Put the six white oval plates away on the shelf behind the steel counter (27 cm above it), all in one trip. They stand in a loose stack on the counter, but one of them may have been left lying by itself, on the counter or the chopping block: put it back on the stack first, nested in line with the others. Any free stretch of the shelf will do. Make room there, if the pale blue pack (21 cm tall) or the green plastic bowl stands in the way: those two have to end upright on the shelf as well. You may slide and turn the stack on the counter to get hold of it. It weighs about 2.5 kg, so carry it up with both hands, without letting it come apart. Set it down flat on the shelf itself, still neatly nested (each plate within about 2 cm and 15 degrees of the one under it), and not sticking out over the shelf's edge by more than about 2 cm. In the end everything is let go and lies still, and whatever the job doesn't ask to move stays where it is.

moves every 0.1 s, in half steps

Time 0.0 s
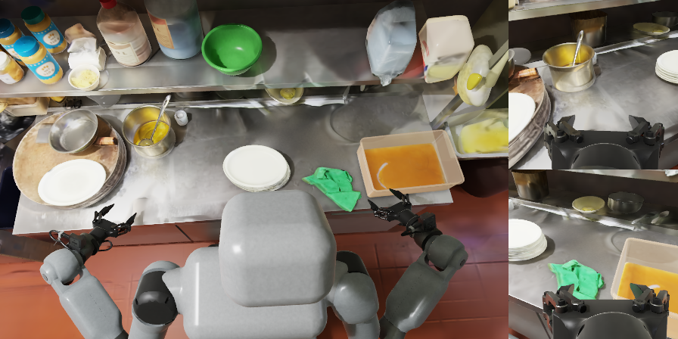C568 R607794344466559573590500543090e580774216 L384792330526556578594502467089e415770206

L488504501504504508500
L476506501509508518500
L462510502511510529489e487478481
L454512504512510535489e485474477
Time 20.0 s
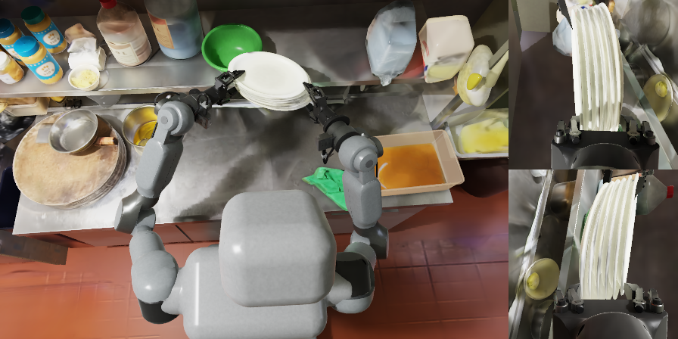C568 R538728413463535586489406534068e589777295 L489730424564532570479595476061e406761312

R556492547e568458505 L556508539496496500490e556494539
R560494545500494498490 L558510537494496500490
R562494545500494498490 L560510537496496500490
R562494547500494500490 L562510537496496500490
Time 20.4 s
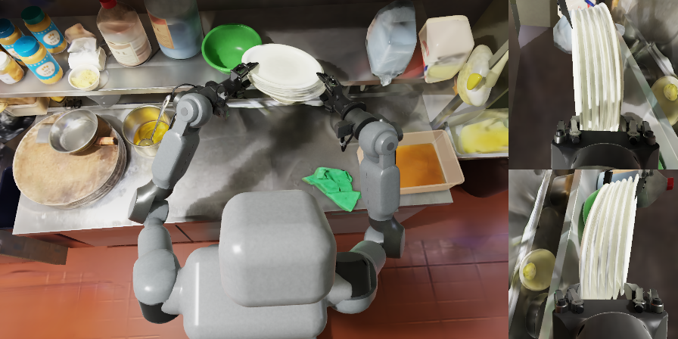C568 R549728422460536584487407533068e598771296 L500730431561532572480595475061e416759318

R542496534e540470502 L545512526
R542498534500496500490e542468500 L543512528496496502490
R548498543 L550514535498494500490e521472529
R560500549502496498490 L560516539498494500490e522466533
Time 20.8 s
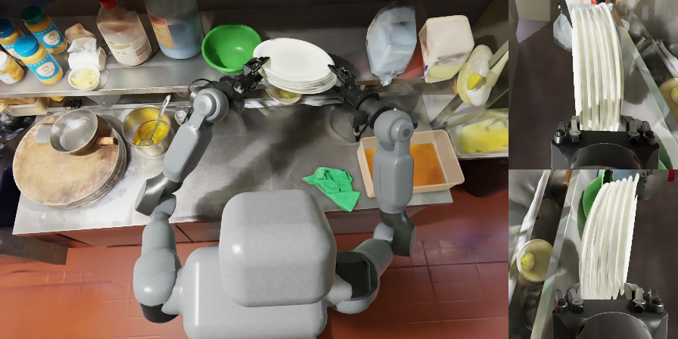C568 R558728429457536583486407533068e603766298 L509730437559532575482595474061e422756323

R536498532 L537514526
R532502536500496500490 L534516532
R534506548500494500490 L536520544496496502490
R539508552500494502490 L540524546496494502490e525466527
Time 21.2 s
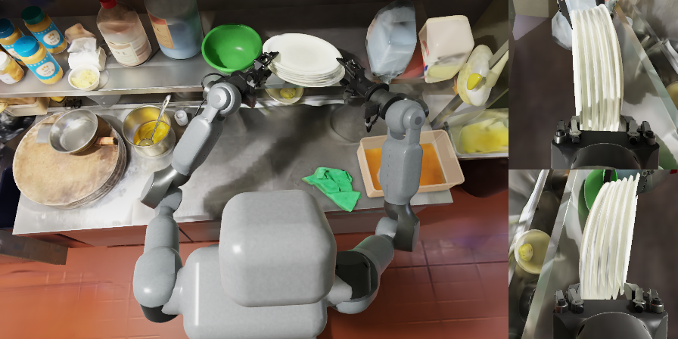C568 R566730438455536582484407533068e604763301 L516732443557532576482595473061e427752327

R531516554 L533532550498494502490e515466525
R525520559502494502490 L525536555
R517520555 L519536551498496502490
R509526555 L511542553496494502490
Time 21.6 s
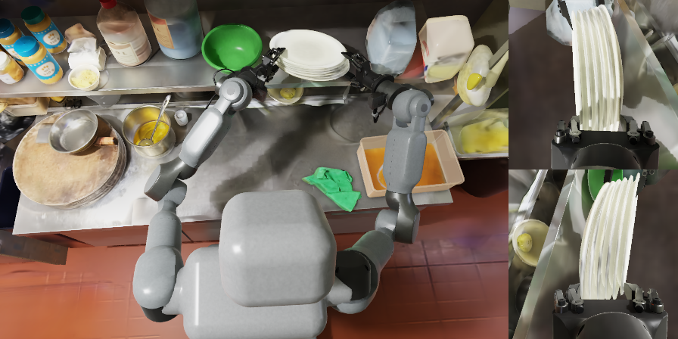C568 R572736448453536580484407532068e603759307 L522738452555532577482595473061e431748331

R505530558502496500490 L505546558498494502490e515470519
R499530554 L501546554e507466518
R495534552500496502490 L497550552
R495538554 L495552554498496502490
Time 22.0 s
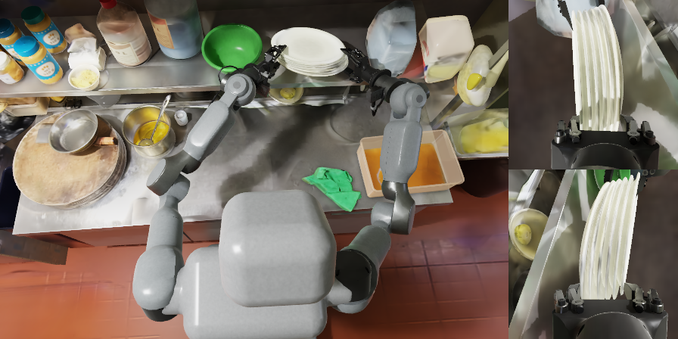C568 R573743459452536580483407532068e600757312 L523746462554532578483595473061e433744334

R496526536 L496540538
R494526530500496502490 L494542532e509480511
R494528532 L496542536e509476512
R493536526e475502519 L494548530
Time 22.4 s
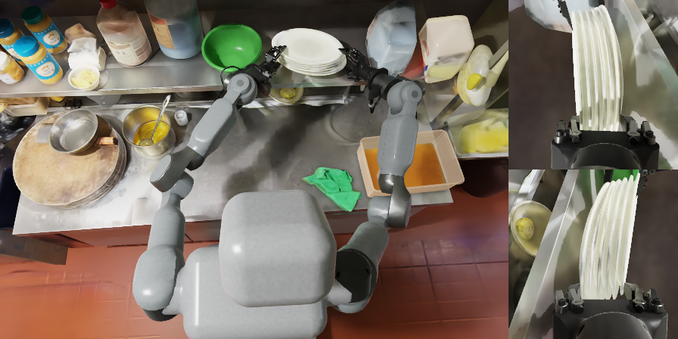C568 R574751465451536579482407532067e598756316 L524754468554532578484595472061e436741335

R491538518e475508513 L491550522
R491528510 L493542514
R492532506 L494546508
R494536502 L494550504496496504490e498494502
